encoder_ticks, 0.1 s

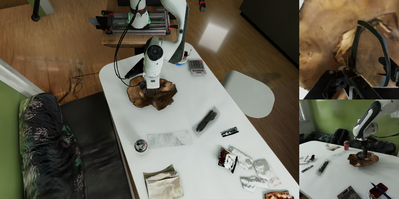R joints -132 -48 134 -103 39 129 -67, 610 62 72, -10 -10 -99, -78 63 1, 56. Camera 1101 66 878, -45 1 -89, 1 100 0
551,1496,3577,873,2489,3518,1291,56

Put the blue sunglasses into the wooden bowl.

533,1464,3603,886,2505,3545,1287,15
